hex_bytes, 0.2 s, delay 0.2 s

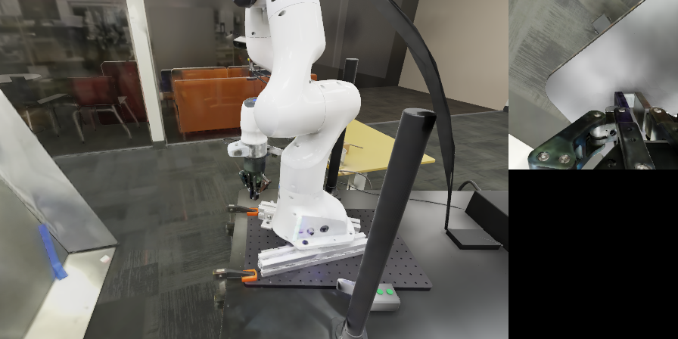R 1 535 810, 0 100 0, 78 0 -63, 14. Camera 556, 0 47 88, 100 0 0

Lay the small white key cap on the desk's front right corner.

800800800800800800A15
